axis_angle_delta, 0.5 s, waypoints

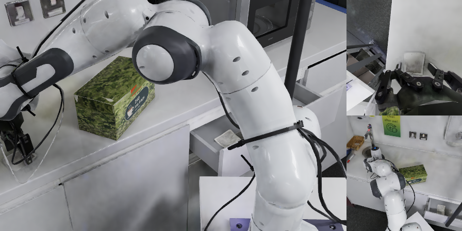R 205 657 9, -1 -2 -100, 64 77 -2, 87. Camera -651 217 784, 81 2 -59, 3 -100 0

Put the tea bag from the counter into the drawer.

position: -0.1 0.0 -0.2; rotation: 0.94 -0.33 -0.01 1.6; gripper: 8.7
